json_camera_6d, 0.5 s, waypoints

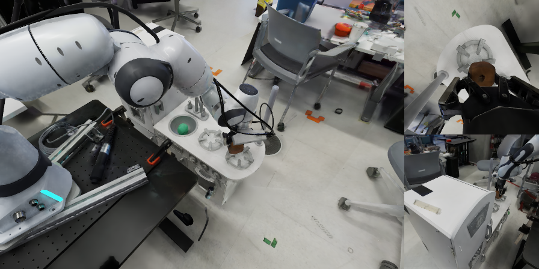R 160 51 1022, -1 62 79, -98 16 -14, 64. Camera 900, 0 -62 -78
{"arm": {"position": [0.160, 0.051, 1.022], "rotation": [0.212, 0.771, -0.601, -0.977, 0.160, -0.139], "gripper": 0.064}}

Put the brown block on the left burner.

{"arm": {"position": [0.150, 0.033, 0.999], "rotation": [0.198, 0.765, -0.613, -0.980, 0.150, -0.130], "gripper": 0.024}}
